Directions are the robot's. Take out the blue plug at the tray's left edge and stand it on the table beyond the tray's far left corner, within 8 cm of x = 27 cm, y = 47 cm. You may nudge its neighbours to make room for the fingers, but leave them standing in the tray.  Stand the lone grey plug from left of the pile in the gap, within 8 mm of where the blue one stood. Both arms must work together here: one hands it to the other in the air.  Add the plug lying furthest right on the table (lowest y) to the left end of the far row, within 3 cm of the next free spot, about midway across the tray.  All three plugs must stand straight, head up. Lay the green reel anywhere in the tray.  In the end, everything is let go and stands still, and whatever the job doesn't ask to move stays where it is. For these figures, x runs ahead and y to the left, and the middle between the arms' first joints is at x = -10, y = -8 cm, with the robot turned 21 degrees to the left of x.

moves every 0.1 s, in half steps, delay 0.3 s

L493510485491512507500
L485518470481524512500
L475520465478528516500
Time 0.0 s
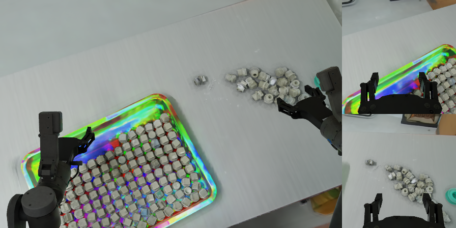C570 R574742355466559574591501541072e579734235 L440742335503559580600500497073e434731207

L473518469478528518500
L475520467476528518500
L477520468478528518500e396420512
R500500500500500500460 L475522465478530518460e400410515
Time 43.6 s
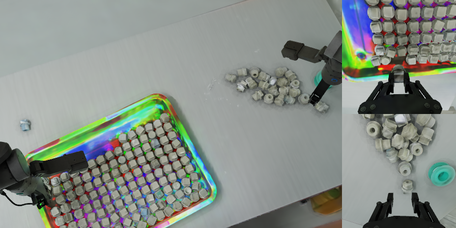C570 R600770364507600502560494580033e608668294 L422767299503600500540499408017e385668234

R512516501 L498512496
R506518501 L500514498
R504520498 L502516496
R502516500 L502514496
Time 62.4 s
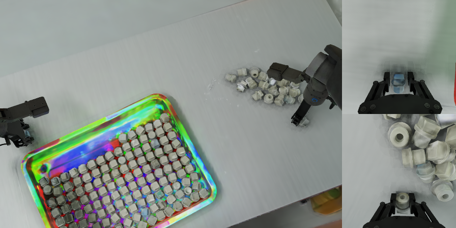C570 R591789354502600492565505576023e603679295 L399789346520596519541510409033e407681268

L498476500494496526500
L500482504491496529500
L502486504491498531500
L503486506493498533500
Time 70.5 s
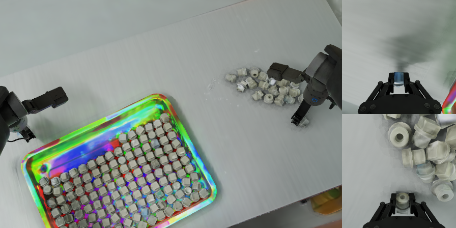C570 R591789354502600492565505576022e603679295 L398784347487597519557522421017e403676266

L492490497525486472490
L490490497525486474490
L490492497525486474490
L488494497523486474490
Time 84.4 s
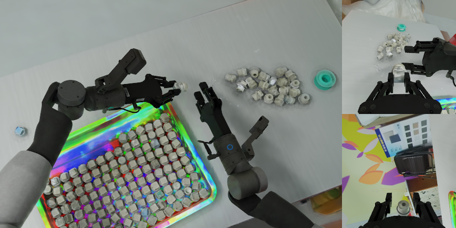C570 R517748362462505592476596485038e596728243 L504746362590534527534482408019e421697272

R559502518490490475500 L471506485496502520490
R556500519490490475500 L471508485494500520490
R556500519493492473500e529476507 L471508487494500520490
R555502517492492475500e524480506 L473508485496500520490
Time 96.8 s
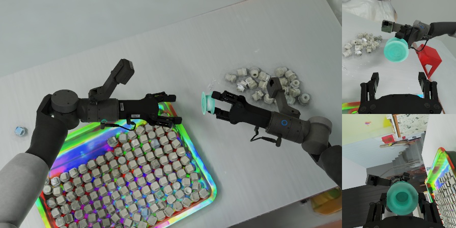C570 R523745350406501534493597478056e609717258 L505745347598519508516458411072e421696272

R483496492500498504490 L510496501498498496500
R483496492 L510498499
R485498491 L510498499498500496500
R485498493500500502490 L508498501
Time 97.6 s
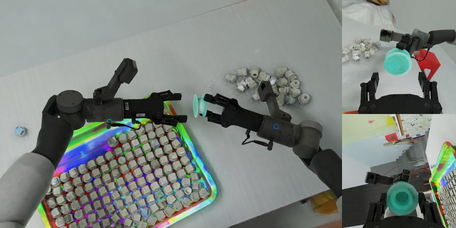C570 R518744348406497534489597477056e607718257 L508743348599515508514457411072e424697273

R496498498
R496498498
R496498498
R496498498
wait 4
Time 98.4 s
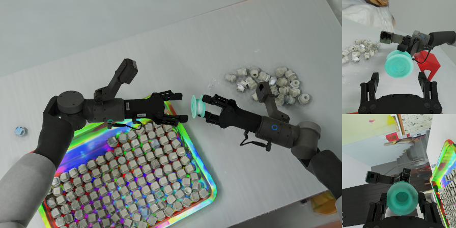C570 R517744348406496533488597477056e607719256 L508743348599514509514457411072e424698273

L512500501
L520500502
L522502502
L510502501
L508502501498500502500
L510504503
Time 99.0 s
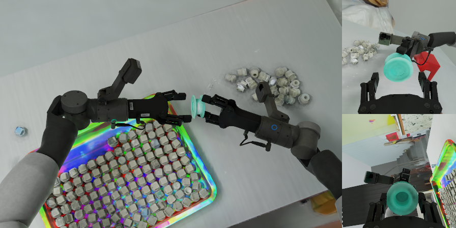C570 R517744348406496533488597477056e607719256 L511743348599513508513457411072e425698273

L514502503
L514502503
L510504503
L506502503500502502460
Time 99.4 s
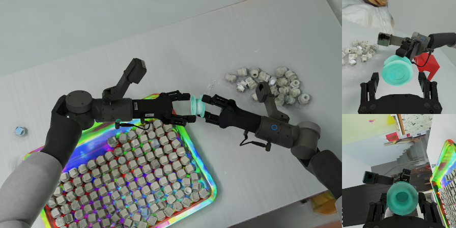C570 R517744348406496533488597477056e607719256 L513743348599514508513457411072e426698274

L500502502500500502460
L498502502500500502460
L500500500500500502460
L500500500500500502460
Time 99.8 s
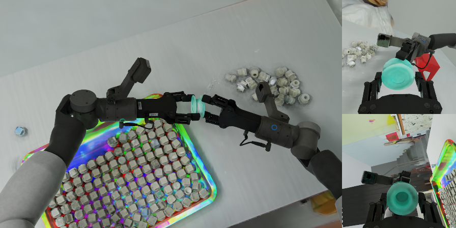C570 R517743348406496533488597477056e607719256 L515743348599514508513457411058e428699274

L500500500500500502460
hold
hold
hold
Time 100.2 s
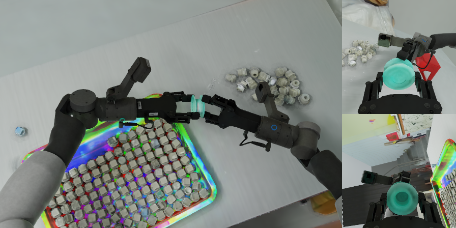C570 R517743348406496533488597477056e607719256 L515743348599515508514457411056e427698274

hold
R500502502500500500517
R500502500500500500517
R500500500500500500514
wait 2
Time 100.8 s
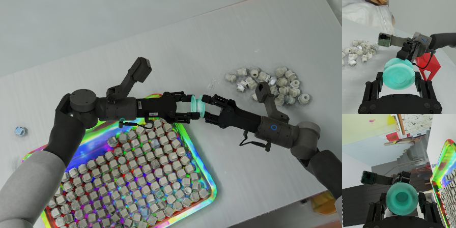C570 R517744348406496533488597477063e607719256 L515744348599515508514457411056e427698274

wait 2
R506498499 L474502498
R513500495 L450502493498498504490
R517500494 L436508492491490515490
R517500494 L441510488486484525490
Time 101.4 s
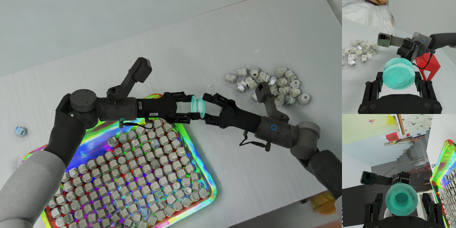C570 R517744348406496533488597477071e607719256 L515743348599515508514457411056e426698274

R516500496 L443510485483484527490
R517500494 L443510483483484527490
R517502494 L443512483483482527490
R515502493 L445512483483482527490
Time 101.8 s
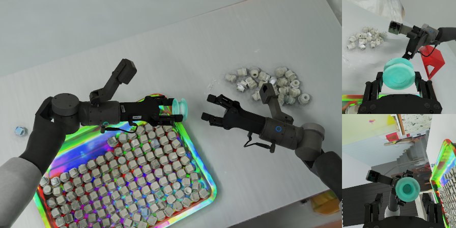C570 R520744347406496533488597477071e609718255 L503746347595528514527452416056e414694269

R515502493 L445512483483484527490
R517500494 L445510485484484525490e469484469
R517500494e516486502 L443512485483482527490e473488471
R515500493e516486504 L445514485483482527490
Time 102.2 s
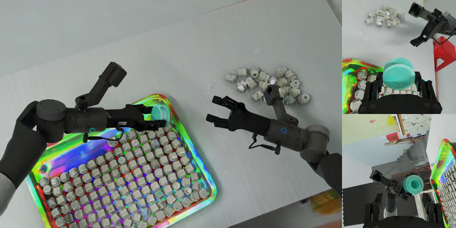C570 R522744346406496533488597477071e610717254 L492749344586547521545449426056e404688262

R515502493 L447514483481482526490
R515500495 L445510487483482527490
R515502493 L445510487483484527490
R515502493 L445512487484484525490
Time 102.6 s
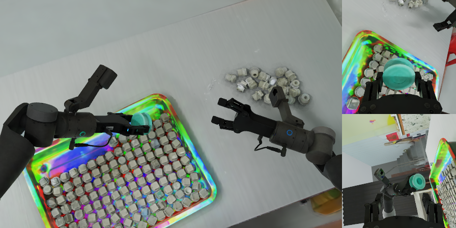C570 R526744345406496533488597477071e613715254 L479754341570568524566452442056e398684257

R517502494 L445512489483482527490
R517502494 L443512487483482527490
R517502494 L447510487485482527490
R517502494e514486503 L445512487483482527490
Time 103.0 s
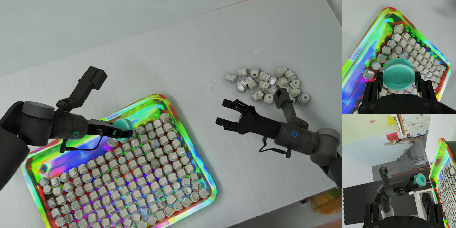C570 R529744344406496533488597477071e615714253 L467757338552583521581460458056e396681255

R517502494e516484506 L445514487483484527490
R515502495 L445516489483484527490
R515500495 L447522487481482528490e513470529
R515502493 L449526489483482529490e517468534
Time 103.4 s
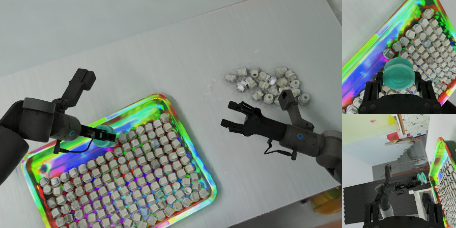C570 R532744342406496533488597477071e617712253 L456760335534592517592471472056e396680256

R509504495 L466514497492492517490
R508502497 L474518496491492515490
R510500497 L476526494488488517490
R513502495e509486507 L478528496490490517490
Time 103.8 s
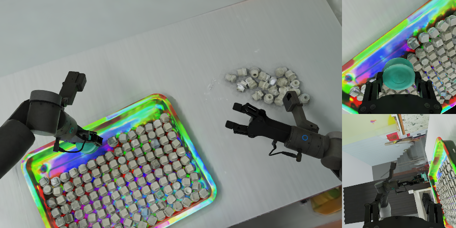C570 R535744341406496533488597477071e619710252 L444765332512599507599488488056e399675261

R508502497e509486509 L486516497495494510490
R504502498 L494516499
R504500500 L496518500e505498507
R506500501 L498520496e505498507
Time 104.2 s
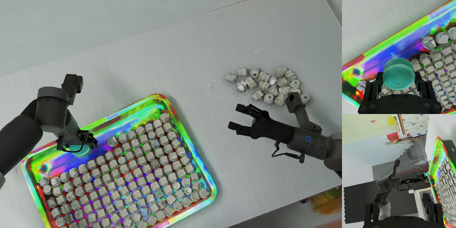C570 R536744341406496533488597477071e620709252 L440769331502600501600498495056e402675265

R506502499 L496516498
R506502499 L496514502
R504504498 L498516498
R504504498 L498516496
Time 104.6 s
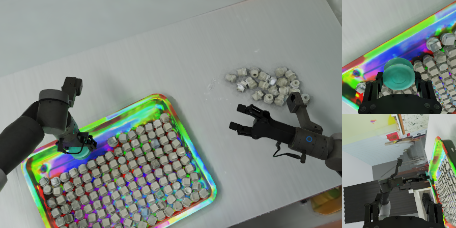C570 R537744341406496533488597477071e620708253 L439772330501600500600499496056e403675266

R504502496e505490509 L500514496
R504502496e505490509 L502510498
L502506498
L502504498
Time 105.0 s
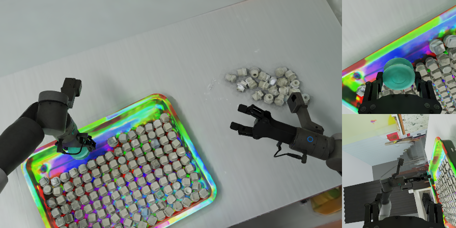C570 R538744340406496533488597477071e621708253 L438774331501600501600499496056e403676266

L502504498
L502504498
L502504498
hold
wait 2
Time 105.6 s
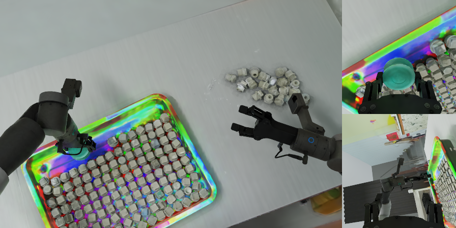C570 R538744340406496533488597477071e622707253 L438775330501600501600499496056e403676266

hold
L500506500
L498512500
L498514500
L498512500
L500512500
L500514500
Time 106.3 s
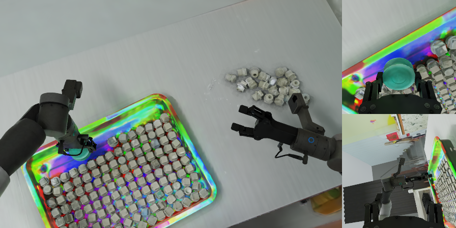C570 R538744340406496533488597477071e622707253 L438777330501600501600499496056e403677266

L500514500
L500510500
L500512500
L500514500
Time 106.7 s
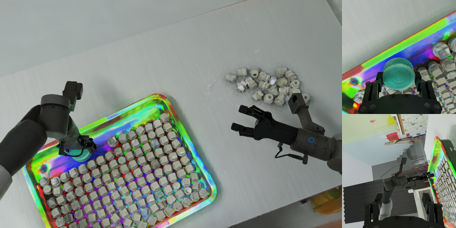C570 R538744340406496533488597477071e622707253 L438779331501600501600499496056e404678266

L500516498
L500512498
L500512498e507496509
L500514500e507496509
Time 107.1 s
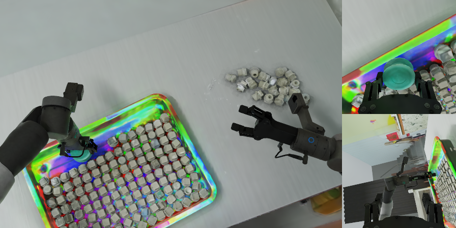C570 R538744340406496533488597477071e622707253 L438782331501600501600499496056e405679267

L498512502
L498508502
L498506500
L498506500
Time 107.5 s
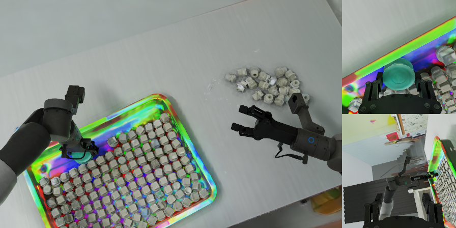C570 R538744340406496533488597477071e622707253 L438785331501600501600499496056e406680268

L500506498
L500506498
L500504498
L500504500
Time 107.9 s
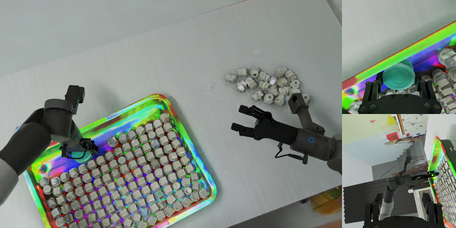C570 R538744340406496533488597477071e622707253 L438786331501600501600499496056e406680268

L500502500498500502514
L500502498498500502508
L498500498500500500506
hold
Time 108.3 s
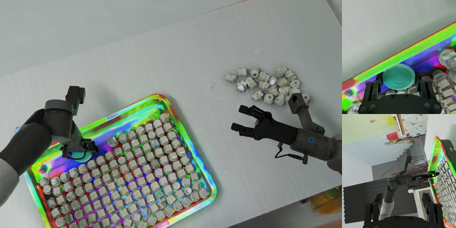C570 R538744340406496533488597477071e622707253 L438787331501600501600499496056e406680268

hold
hold
hold
hold
